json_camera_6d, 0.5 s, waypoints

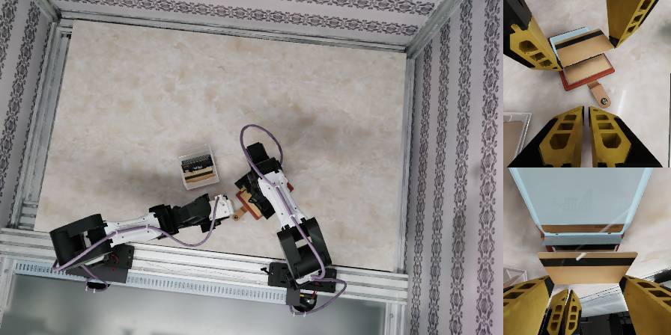R 9 100 1407, -19 39 90, 67 73 -17, 84. L -76 125 1414, 69 -8 72, 29 94 -18, 6. Camera 1451, 0 -18 -98
{"right": {"position": [0.009, 0.100, 1.407], "rotation": [0.720, -0.566, 0.401, 0.666, 0.725, -0.174], "gripper": 0.084}, "left": {"position": [-0.076, 0.125, 1.414], "rotation": [0.661, -0.332, -0.673, 0.294, 0.940, -0.175], "gripper": 0.006}}

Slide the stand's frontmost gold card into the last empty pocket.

{"right": {"position": [0.013, 0.098, 1.423], "rotation": [0.708, -0.575, 0.411, 0.675, 0.722, -0.153], "gripper": 0.079}, "left": {"position": [-0.051, 0.107, 1.420], "rotation": [0.610, -0.450, -0.652, 0.469, 0.868, -0.160], "gripper": 0.000}}
